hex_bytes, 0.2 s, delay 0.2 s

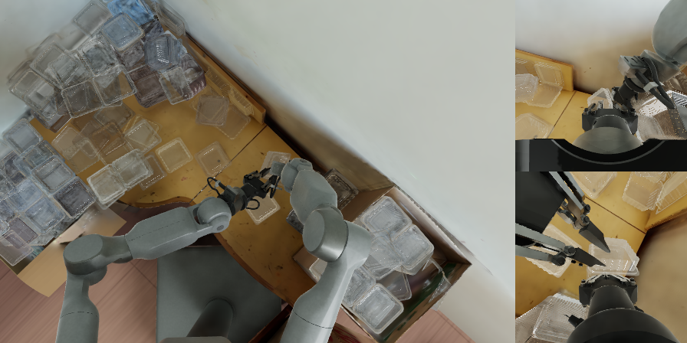R 120 1466 206, 0 99 15, 26 -15 95, 0. L 62 1368 201, 64 53 56, 75 -26 -60, 26. Camera 1479, 0 99 14, 100 0 0

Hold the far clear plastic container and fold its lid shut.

6E57F673188A744806FFF7CB863865800800800B58
